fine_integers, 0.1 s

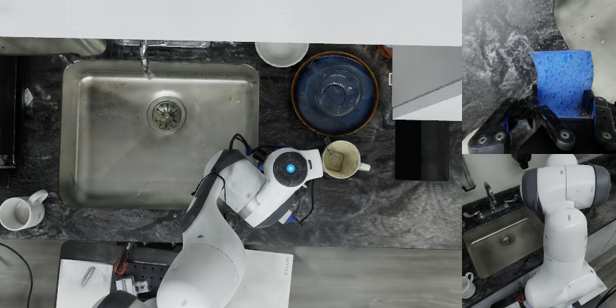R 447 -262 174, 1 0 -100, 50 87 1, 60. Camera 415 -148 1509, 4 0 -100, 11 -99 0
44729,-26182,17384,8117,30199,25,6026

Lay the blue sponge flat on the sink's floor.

44880,-21617,20517,8277,30364,-16,2097
